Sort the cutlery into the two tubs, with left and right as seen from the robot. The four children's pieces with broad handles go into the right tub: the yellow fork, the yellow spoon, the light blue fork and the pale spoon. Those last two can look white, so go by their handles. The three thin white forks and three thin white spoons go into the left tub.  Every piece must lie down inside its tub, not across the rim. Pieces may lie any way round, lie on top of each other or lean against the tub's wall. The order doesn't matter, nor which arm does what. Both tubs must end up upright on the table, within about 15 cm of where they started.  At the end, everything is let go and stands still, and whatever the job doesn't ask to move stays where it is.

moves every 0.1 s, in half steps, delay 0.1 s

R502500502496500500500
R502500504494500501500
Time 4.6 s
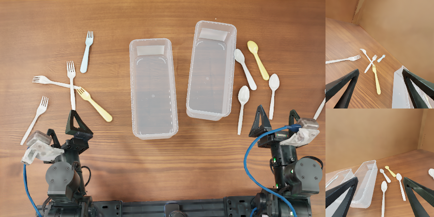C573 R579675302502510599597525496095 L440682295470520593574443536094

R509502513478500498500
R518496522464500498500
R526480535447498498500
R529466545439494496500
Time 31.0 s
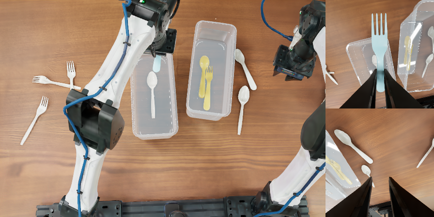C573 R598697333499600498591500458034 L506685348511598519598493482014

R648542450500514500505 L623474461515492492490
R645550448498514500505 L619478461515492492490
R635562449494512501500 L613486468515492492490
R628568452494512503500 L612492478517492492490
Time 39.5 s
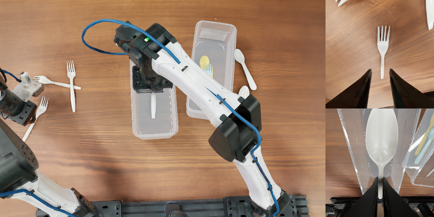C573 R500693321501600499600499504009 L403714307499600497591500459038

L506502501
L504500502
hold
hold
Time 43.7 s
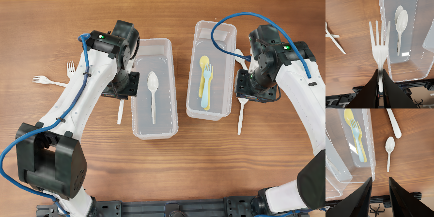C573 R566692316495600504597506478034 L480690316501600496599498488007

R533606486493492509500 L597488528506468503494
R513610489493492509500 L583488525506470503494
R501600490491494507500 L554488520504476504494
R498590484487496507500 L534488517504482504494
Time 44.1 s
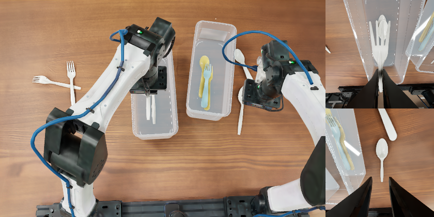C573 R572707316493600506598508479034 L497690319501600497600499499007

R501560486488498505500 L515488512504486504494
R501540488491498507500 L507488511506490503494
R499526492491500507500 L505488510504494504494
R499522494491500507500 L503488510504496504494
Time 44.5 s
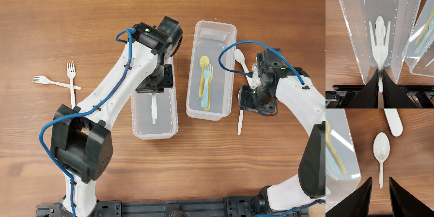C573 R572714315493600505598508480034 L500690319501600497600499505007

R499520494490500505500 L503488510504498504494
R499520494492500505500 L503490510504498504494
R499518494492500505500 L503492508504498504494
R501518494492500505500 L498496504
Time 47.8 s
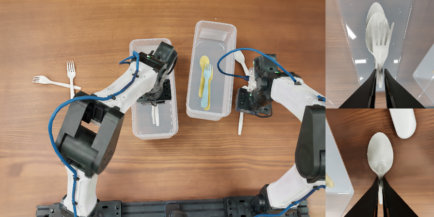C573 R573725317491599505597510480007 L501718322507600502600493506024

R495500472492498501494 L506482497494500499500
R495470474492500501494 L508452501
R498440478 L511426509
R497392492 L509392507501500494500
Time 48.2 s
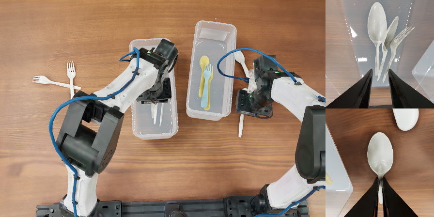C573 R573724312491600499597509480007 L501714321505600499600496506033

R499350524514500501494 L507362507505500493500
R497324545522500502494 L496352515509500491500
R494324541522500502494 L480350520513500489500
R472352535520498502494 L440380526513498491500
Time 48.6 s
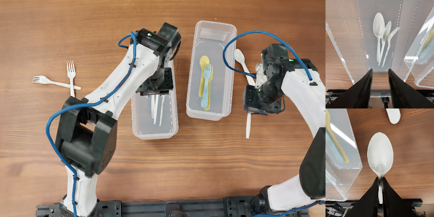C573 R572704310490599494597508479007 L500697321502600494600498506033

R449378534518498500494 L405410532511498493500
R407414534514496503494 L373444532508498497500
R379440535512496503494 L358462531508502497500
R357466535509498505494 L352470530508504499500
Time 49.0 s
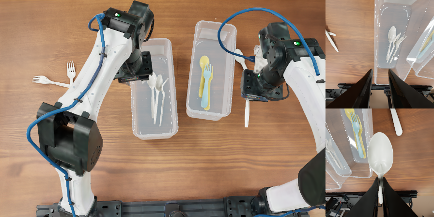C573 R563688315490599500598510485007 L484687326503600496599497512033

R349484532503502506494 L350472526508506501500
R346486530503504506494 L352482526508508501505
R346482530505504506494 L350492528508508503505
R344482531505504506494 L354526527507508505500
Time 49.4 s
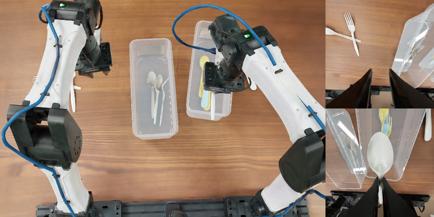C573 R538687320488599499599512492007 L458685331504600497599497516037

R344486531505504506494 L360562529503508506500
R346498528505504506494 L391598520498510504500
R350506526503502506494 L418620505494510503500
R374508521503502506494 L457614488492510501500
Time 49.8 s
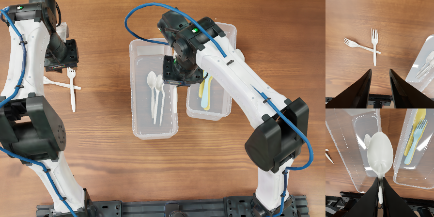C573 R512688325486599500599514495007 L436694338501600502599499517038

R395508519505504506494 L480602484490508501500
R435498513505506506494 L494572481492506499500
R458490506504504504494 L496550482494504499500
R480482502504504504494 L496530484496504498500
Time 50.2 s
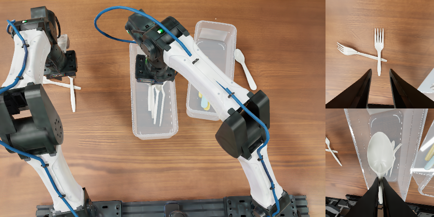C573 R497693327485599499599515496007 L432708338500600500599500514038

R484482502504504504494 L497522486
R486484499 L496520484
R488484499 L496518484
R488484499 L496516484
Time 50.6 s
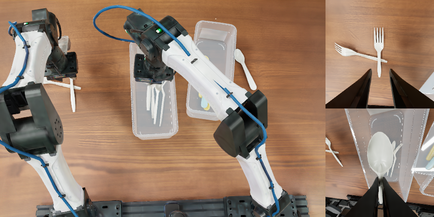C573 R496693328485599499599515495007 L432709338500600500599500513038

R488482499 L497516486
R490486499 L497512488
R492490499 L497506494
R498496498
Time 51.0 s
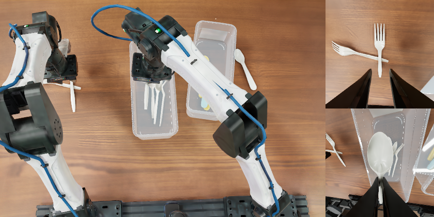C573 R495691328483599501598517494007 L432711336500600499599500513038

hold
hold
hold
R504528498 L501498492
R505556493 L502498484
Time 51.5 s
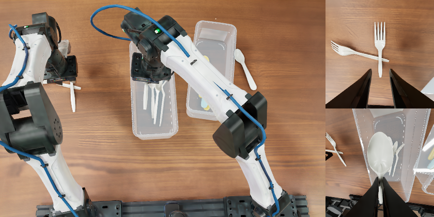C573 R494691328483598502598518494007 L432711336500600498599500513038

R512588483 L504508463
R516590478 L505512453502498502500
R512572481500498500494 L504508463
R508558481 L503502486506498501500
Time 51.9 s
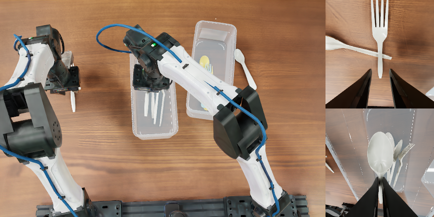C573 R495709327484599500599516494007 L433718328501600494599499513038

R504536485 L500504502508498501500
R505526487 L498508504508498501500
R505520489 L498510504506498501500
R507522491 L498510502
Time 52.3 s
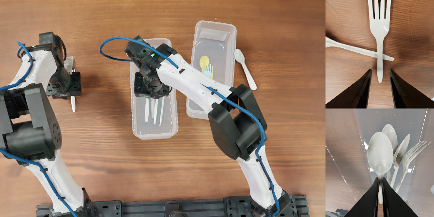C573 R495717326484599500599516494007 L433722327501600496599500513038

R509520489 L500512502502498502495
R509518491 L500514500502498502495
R509514491500498498528 L500512500500498500487
R509510491500498498528 L500512498498500500489
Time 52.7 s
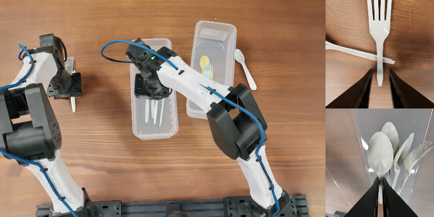C573 R495719326483599501598517495011 L433723328501600499599499513031

R505494493498498498518 L499510494498500500484
R500478498 L499510492496498500489
R496446502 L499510492496498502483
R491420509 L497510492496498502487
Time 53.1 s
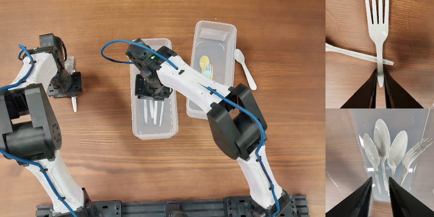C573 R495718325485599499599515494034 L433723329502600500599498513012

R495392509504498504500 L497500490496498502490
R497366508506498503500 L497492490496500502491
R516358516511494507500 L501462492496500502491
R535364524513492507500 L503432494
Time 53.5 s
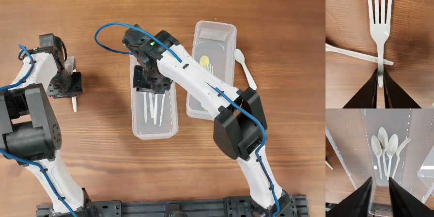C573 R496702325486599497599513494034 L434723328502600499599498513011

R582396532515488504500 L524382503502502504491
R616414550521484506500 L541338528513504507491
R650442553520480502500 L569310545523506510491
R664468547518476498500 L591310547527506509491
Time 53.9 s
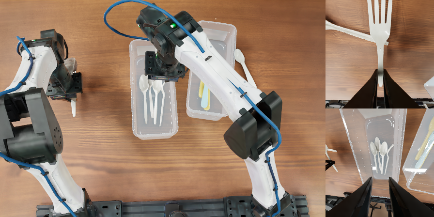C573 R507687329484599501599516498034 L438711323501599488599500511010

R665486541517472494500 L606350535523506508491
R665492537517468492500 L609384527519504506491
R665488535517468492500 L609422519517502504491
R663486535517466492500 L608442515517500504491
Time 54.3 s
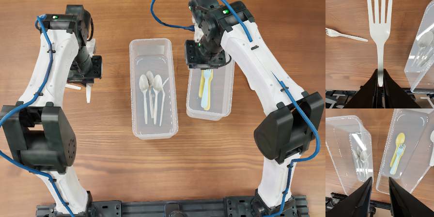C573 R532686337485599506599515507034 L455692327497600493600503502010

R662490533517466492500 L610458511513500505491
R662496531517466490500 L611464508511500505491
R656520528517466490505 L612476512510502503491
R648540527517468490505 L611486508506502503491
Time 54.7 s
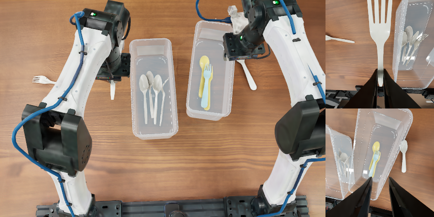C573 R558687345486598512598512518035 L473688327494600497600506497010

R618570514511470493500 L605490507506500503491
R591590504505474493500 L599492508506500503491
R553610490499480494500 L577492508506498503491
R529624485496486496500 L557490508506498501491
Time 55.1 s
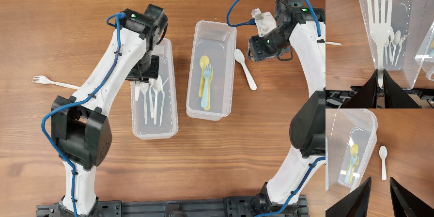C573 R577696351489597520596505528038 L490690327491600496599508492010

R514618476490490499500 L533486509508496499491
R513602474490494501500 L519482508508496499491
R514566478494496501500 L513480509508496499491
R512542481494498501500 L513480509508498499491
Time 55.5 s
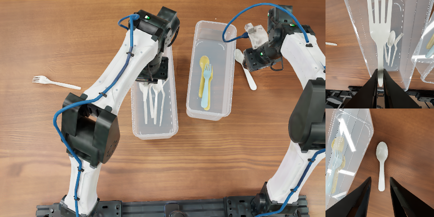C573 R578712351489598519594504533038 L494692327490599496599510493010

R512526483 L515480508508498497491
R512524483 L515480508506498497491
R510522485 L511484505
R510522483 L506490501
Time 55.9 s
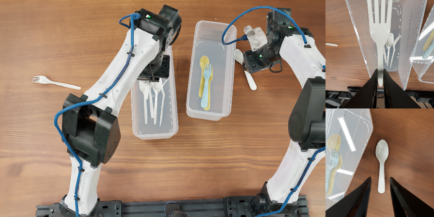C573 R578714351489598519594504533038 L495690328491600499599509494010

R512522483
R512522483
R508518485
R505510491
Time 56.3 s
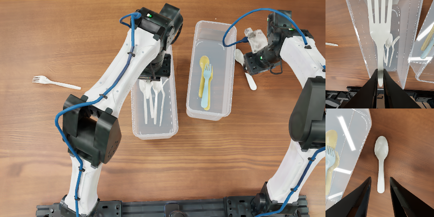C573 R579716349489598517594505533038 L496689328491600499599509494010

R500504496
hold
hold
R500512496 L496528496
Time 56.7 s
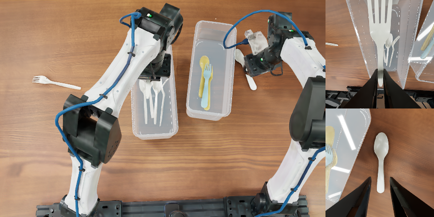C573 R580717349489598517594505533038 L496689328491600499599509494010

R499522492 L491556493
R501530486 L486592483494500503491
R501532486 L482598478490502503491
R499532492 L484588486488502501491
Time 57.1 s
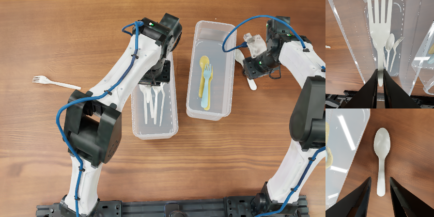C573 R580720348488598517594505533038 L496700328490600498599509494010

R500530496 L487584489486502501491
R500526496498500502494 L489572491486502499491
R500522496498500502494 L487562487486500499491
R500514498500500500487 L489548489490500497491
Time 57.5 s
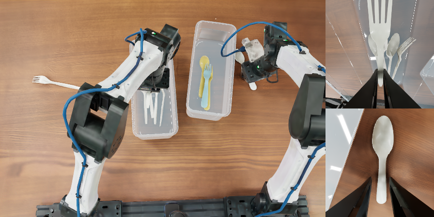C573 R580725347488598517594506533035 L495711328489599495599511493010

R497514494498500500490 L491542491492500497491
R497514490496500500485 L491538487492502499491
R495514488494500501489 L490536485492502499491
R493512489494500501482 L488528485492502499525
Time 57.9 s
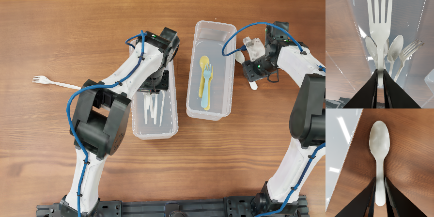C573 R581725348488597520594505533017 L495716328489599494599511493010

R493512489494500501485 L491522487494500499525
R495504494494500501486 L497500494494500497518
R496498500494500501486 L504482502494500497500
R496466504496500500486 L505452506
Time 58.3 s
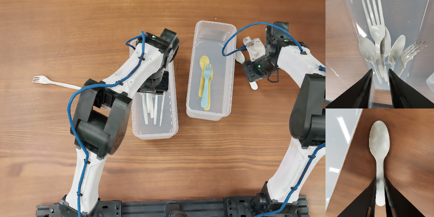C573 R581725348488597519594505533016 L495716328488599492599511493034

R499436506 L507428509501500494500
R500388516 L505396506505500493500
R502342536514500499490 L505370506507502491500
R503304550524500497490 L501360510513498489500
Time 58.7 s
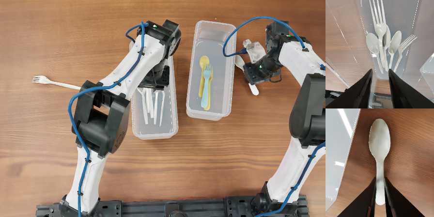C573 R580721342487599505594511532015 L495705327486598488599513493034

R504284556530500497490 L498362516519496486500
R499302550532502497490 L467400514517480488500
R496330541530502497490 L437430515513464491500
R479376530524510497490 L391472518512442495500
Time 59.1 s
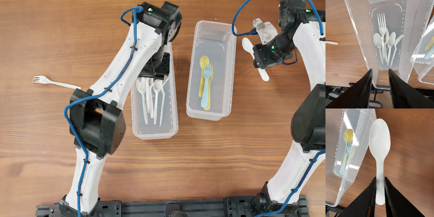C573 R580698345487599507594510532015 L494690329489599493599511497034

R461404526520516498490 L365502514510426497500
R434424521518524498490 L348522510510416497500
R420432519516532496490 L346530508508412497500
R413436517516540496490 L346532506510412495500
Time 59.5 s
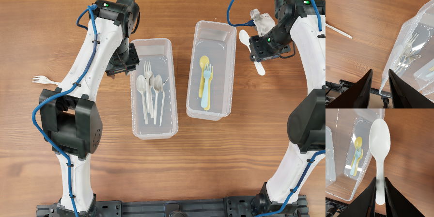C573 R573692347486599509596511527015 L471693334492599493593510535034

R415438517516546496490 L350532506510412495500
R418444519516548496490 L352530504511412493500
R418452523518550498490 L354530507511412493500
R422464526518548498490 L364536506509414491505
